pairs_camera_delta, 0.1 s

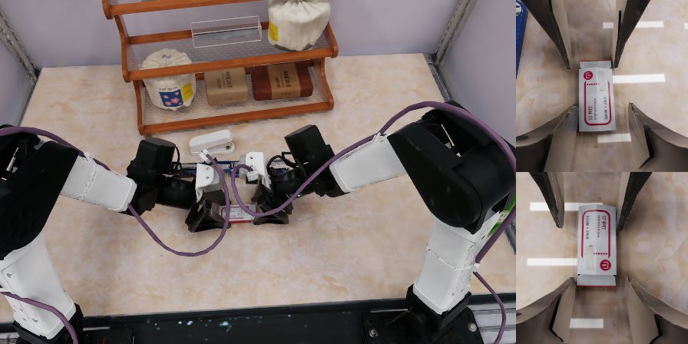R -6 79 821, -84 34 43, -5 -83 56, 52. L -66 84 805, 92 21 33, 2 82 -58, 53. Camera 745, 0 -56 -83

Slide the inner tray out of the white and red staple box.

R: position x=-1 y=+2 z=-3 rotation rx=-0.5 ry=-0.7 rz=-0.2 grip=+1 | L: position x=+0 y=-2 z=+9 rotation rx=+0.1 ry=-1.9 rz=-1.1 grip=+1
